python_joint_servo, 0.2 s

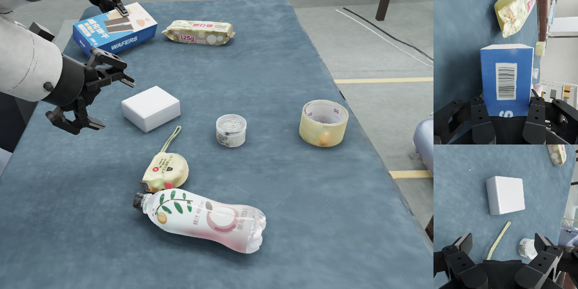R joints 14 -9 6 -162 125 156 91, 381 -92 121, 47 51 -72, 64 36 68, 85. L joints 34 23 24 -145 -71 101 32, 326 417 65, 58 -71 -41, 28 -29 91, 46. Camera 524 -667 506, 5 76 -65, 100 -7 0
right.servo_j([0.247, -0.152, 0.108, -2.827, 2.190, 2.728, 1.585])
right.gripper.move(0.085)
left.servo_j([0.594, 0.406, 0.414, -2.529, -1.234, 1.759, 0.565])
left.gripper.move(0.046)

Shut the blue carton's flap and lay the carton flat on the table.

right.servo_j([0.246, -0.197, 0.097, -2.868, 2.177, 2.718, 1.635])
left.servo_j([0.610, 0.430, 0.423, -2.505, -1.251, 1.771, 0.580])
left.gripper.move(0.006)
